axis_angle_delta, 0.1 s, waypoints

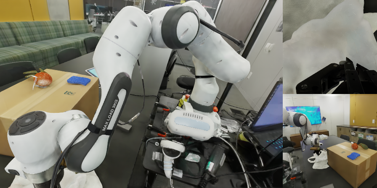R 434 505 101, -3 0 -100, -83 56 2, 1. Camera 170 656 685, 18 -84 -52, -95 -29 14

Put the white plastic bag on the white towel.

position: 0.3 0.3 -1.2; rotation: 0.09 -0.99 0.12 1.3; gripper: 0.0
